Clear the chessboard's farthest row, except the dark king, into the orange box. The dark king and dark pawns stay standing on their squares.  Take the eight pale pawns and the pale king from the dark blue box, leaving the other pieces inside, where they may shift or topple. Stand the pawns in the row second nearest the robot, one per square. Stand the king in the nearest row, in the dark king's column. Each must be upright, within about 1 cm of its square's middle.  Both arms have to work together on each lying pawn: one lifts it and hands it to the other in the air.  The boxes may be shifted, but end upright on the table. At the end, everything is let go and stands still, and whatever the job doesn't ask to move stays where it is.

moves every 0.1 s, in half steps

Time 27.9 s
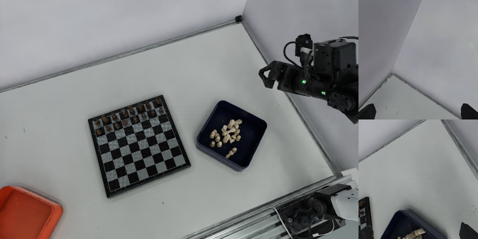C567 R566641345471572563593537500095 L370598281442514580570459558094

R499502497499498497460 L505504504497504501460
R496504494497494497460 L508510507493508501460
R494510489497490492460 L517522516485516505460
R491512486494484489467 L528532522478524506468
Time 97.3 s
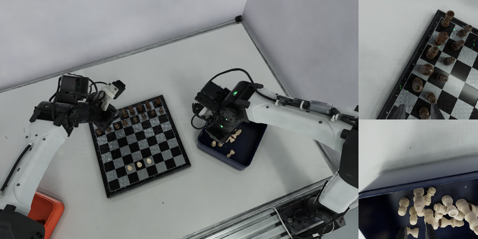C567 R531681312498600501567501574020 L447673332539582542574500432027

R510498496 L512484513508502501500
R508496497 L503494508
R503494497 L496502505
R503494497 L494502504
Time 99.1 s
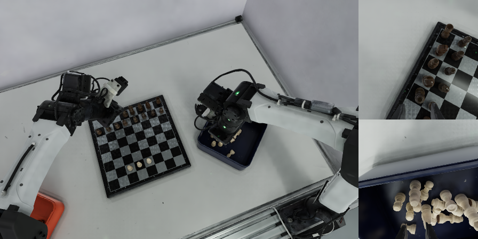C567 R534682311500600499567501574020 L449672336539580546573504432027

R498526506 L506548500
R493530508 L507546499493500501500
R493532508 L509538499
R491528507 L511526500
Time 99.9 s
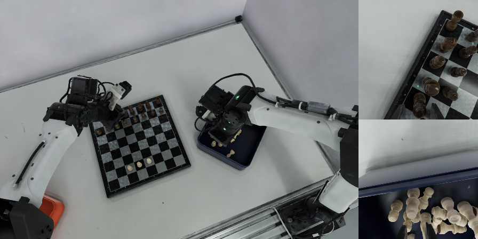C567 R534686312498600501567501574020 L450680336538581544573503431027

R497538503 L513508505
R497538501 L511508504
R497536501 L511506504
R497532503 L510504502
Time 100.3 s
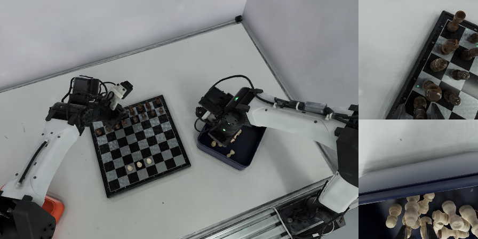C567 R534687312498600501567501574020 L450681337538581544573503431027

R497528503 L509502499
R497526501 L509500499
R497526501 L509500499
R497526501 L509500499
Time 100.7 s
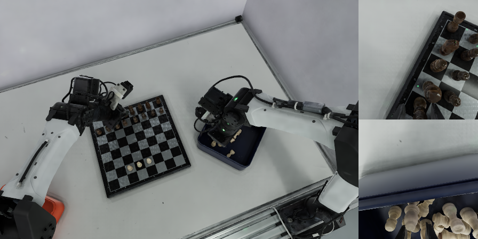C567 R533689312498600501567501574020 L451681337538581544572503431027

R500522500 L507500499
R500514500 L504502500
hold
hold
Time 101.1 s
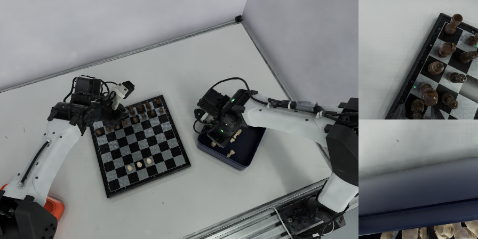C567 R533691313499600500567501574020 L452681337538581544572503431027

hold
hold
hold
R501500498500502500480 L498500499500500500472
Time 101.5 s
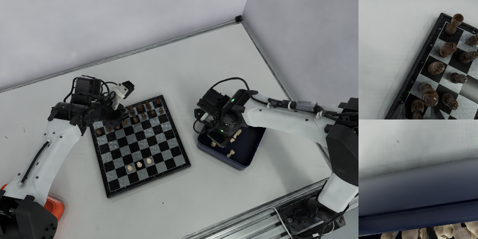C567 R533691313499600500567500575015 L452681337538581544573503431021

R501500498500502500480 L499500497500500500472
R501500498499502502490 L499500497500500500486
R499500497497502501491 L499500497500500500487
R499498497497502501491 L499500497500500500487
R499496497 L496496499
R499492497 L492492499
R499484497 L480482501
R499476497 L473470502
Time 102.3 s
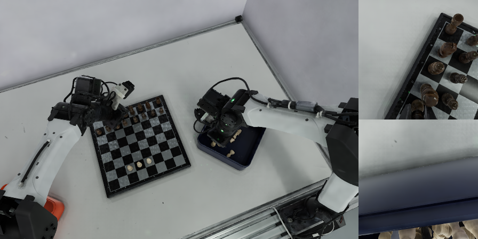C567 R534691313499600501567500574010 L451681337538581544573503431014

R496464499 L462450504503502499490
R498452499 L446432506
R496434500 L431428496
R491418505 L423426482501502498490
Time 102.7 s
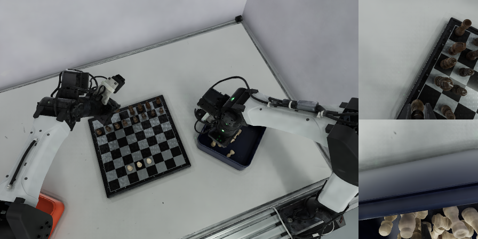C567 R535689312502600499567500574010 L444675339537581546574504433014

R487408506504500506491 L427436456496502499490
R487406501503500508491 L432430438
R490424498504500506491 L459432445
R487434495 L465438443506504496490
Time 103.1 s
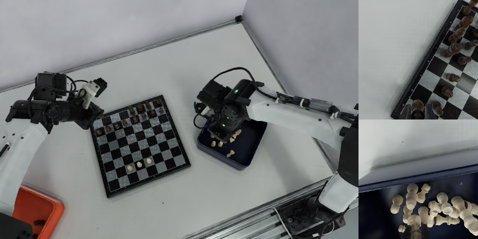C567 R533681313501600499567500574010 L433670332535583544576502435014

R481440493 L464452440508504497490
R476440495 L460470432503502497490
R467442491502498505491 L452462436508502497490
R463450485 L450456441514502497490
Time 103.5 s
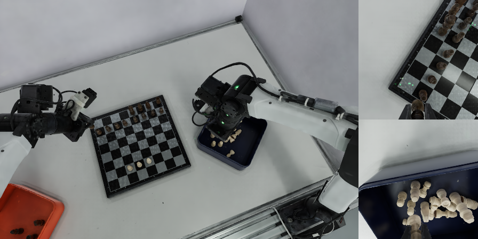C567 R531676313500600500567500574010 L426670321534584542578500437014

R461454484 L452462431512502496490
R469466486501498503491 L468462451512504496490
R465476484 L467464453514504497490
R461482480498496499491 L465470447512504496490
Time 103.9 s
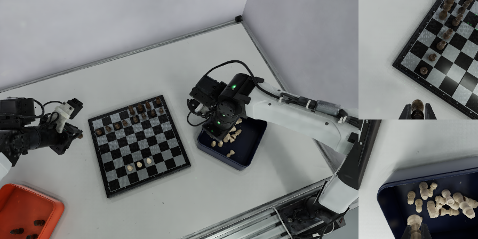C567 R527672312499600501566500575010 L420667312533583544579501439014

R450478480 L458478427508502497490
R457480483 L466474445510502497490
R457482483500498500491 L465470447512502496490
R454484481500498500491 L467474442510504496490
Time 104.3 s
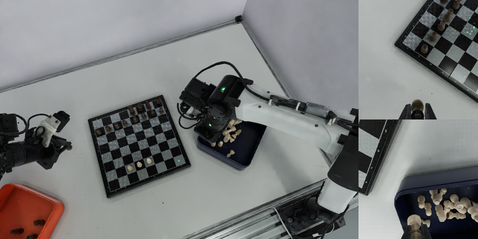C567 R521671310499600501564500577010 L413666302531583546581502441014

R442484479 L461482424508504497490
R452486479500496500491 L467482442508504497490
R454488480 L470480441508504497490
R454488480500498500491 L471482439508506497490
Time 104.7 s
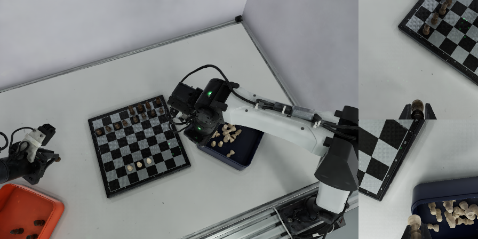C567 R514671308499600500563501578010 L406665293530583548582503443014

R444488480499498502491 L465488421506504496490
R454490480 L471486437505504498490
R457492479500498500491 L472486435503504497490
R461494480500498500491 L474490431501506496490
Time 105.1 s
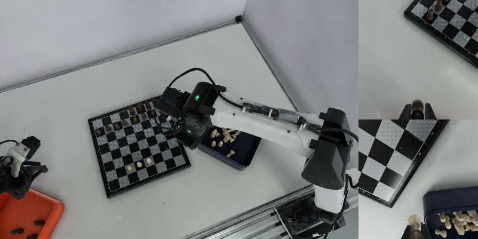C567 R508672306498600500561501579010 L399664284528582550584505446014

R452494479 L468498412500504494490
R461494480 L476498424499504493490
R464498481500498500491 L480500425500506494490
R464502481500496500491 L483502424500508494490
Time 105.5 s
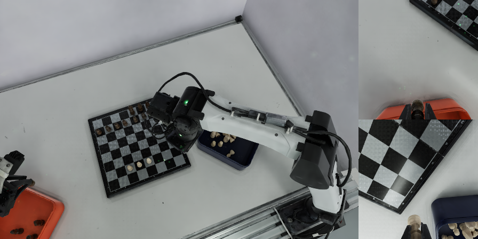C567 R502673304498600500560501580010 L392663274526582551585505448014

R462502483 L479508416499506493490
R461512480 L475518412499504493490
R462518481 L479526416500506494490
R472510484 L495526438500508494490
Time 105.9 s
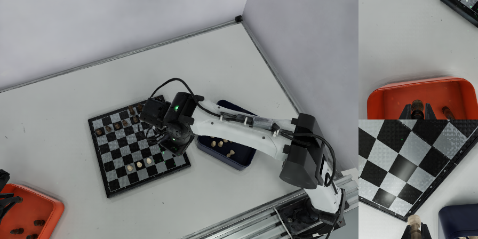C567 R499677302500600499559500581010 L384666263524582551587505451014

R474516490 L502540451501510492490
R477518493 L509546467503510493490
R479516494 L510540474503508493490
R481524493 L509544484505506493490
